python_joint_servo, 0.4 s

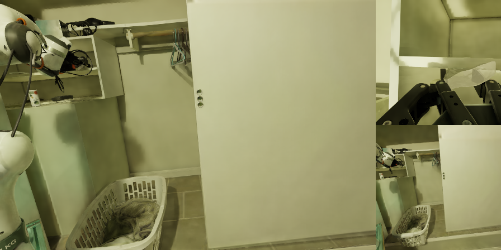R joints 57 20 2 -74 -60 150 62, 699 -487 1020, 51 -80 -32, 83 55 -3, 38. Camera -608 -104 859, 72 -66 -22, -69 -72 -9
arm.servo_j([0.988, 0.351, 0.039, -1.284, -1.043, 2.619, 1.083])
arm.gripper.move(0.038)

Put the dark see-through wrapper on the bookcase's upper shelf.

arm.servo_j([0.982, 0.363, 0.031, -1.275, -1.042, 2.656, 1.108])
arm.gripper.move(0.000)
